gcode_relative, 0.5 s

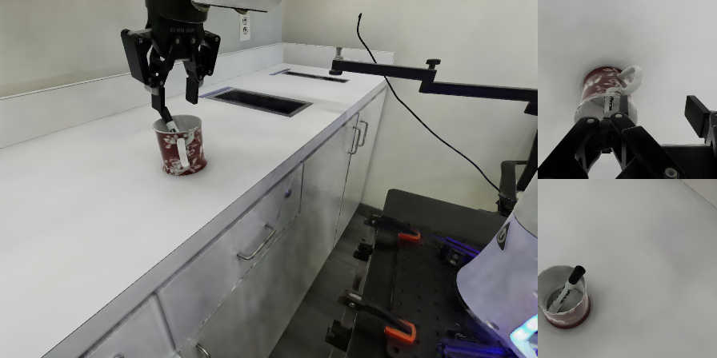R 525 60 162, 21 3 -98, 16 98 7, 58. Camera 218 371 290, 36 -76 -54, -90 -44 1

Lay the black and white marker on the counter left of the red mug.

G91 G1 X52.0 Y-34.6 Z0.0 A-4.1 B-10.0 C-3.5 S45.4
